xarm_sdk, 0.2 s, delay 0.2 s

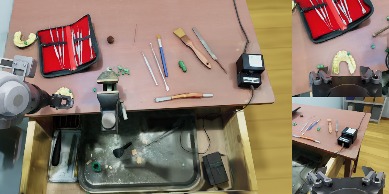R 295 -450 106, 74 31 -60, 39 -92 0, 90. L 456 221 28, 34 -7 -94, -23 -97 -1, 83. Camera 169 -25 719, 38 -2 -93, -6 -100 0
right.set_servo_cartesian([294.5, -449.7, 106.0, 179.6, -53.1, 23.4])
right.set_gripper_position(850)
left.set_servo_cartesian([456.1, 221.1, 28.0, -179.3, -20.3, -13.6])
left.set_gripper_position(784)

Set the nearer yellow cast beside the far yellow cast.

left.set_servo_cartesian([458.9, 220.6, 12.8, -179.7, -20.1, -13.4])
left.set_gripper_position(397)
